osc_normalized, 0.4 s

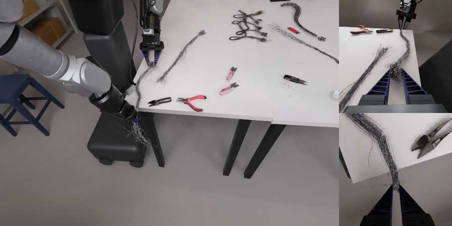R 105 -342 -36, 19 30 -94, 94 -32 9, 18. L 132 -27 27, 5 -85 -53, -100 -6 0, 33. Camera 365 -774 552, -15 63 -76, 99 12 -10

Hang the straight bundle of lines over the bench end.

[0.001, 0.002, -0.017, 0.000, 0.000, 0.000, 0.72, 0.000, -0.004, -0.004, 0.000, 0.000, 0.000, 0.46]
